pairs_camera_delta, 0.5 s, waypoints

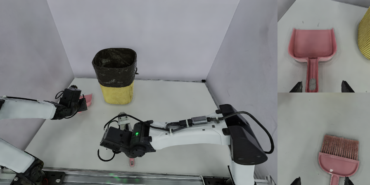R -66 200 600, -25 14 96, 95 -14 27, 55. L -345 66 787, -16 -7 99, 97 -17 14, 56. Camera 682, 2 -75 -66

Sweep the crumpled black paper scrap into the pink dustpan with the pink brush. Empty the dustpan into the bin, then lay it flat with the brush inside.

R: position x=+39 y=+81 z=-2 rotation rx=+10.5 ry=+10.4 rz=+5.4 grip=+1 | L: position x=-15 y=+16 z=+5 rotation rx=+1.5 ry=-4.9 rz=+0.2 grip=+1
